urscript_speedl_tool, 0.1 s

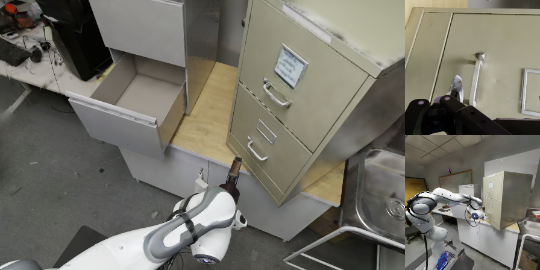R 128 828 426, 32 25 91, 8 -97 24, 87. Camera 1104, 1 83 56, 100 -1 0

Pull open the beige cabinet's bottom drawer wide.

speedl(in_tool([-0.056, -0.017, 0.023, 0.02, -0.06, 0.05]), a=5)
rq_move(2)
